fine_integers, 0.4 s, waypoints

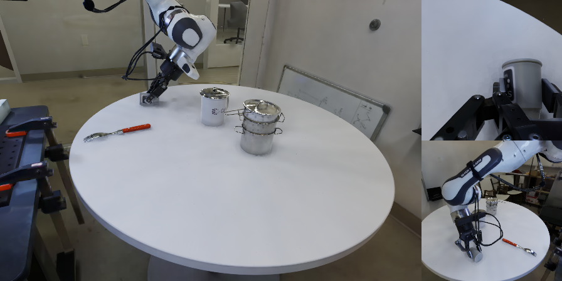R 503 298 24, -63 14 -76, 21 98 0, 43. Camera 311 -599 393, 39 76 -52, 90 -43 6
50299,29812,2392,-2524,-24269,-991,4250

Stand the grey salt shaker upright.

49703,29467,4597,-2331,-24482,-1009,215
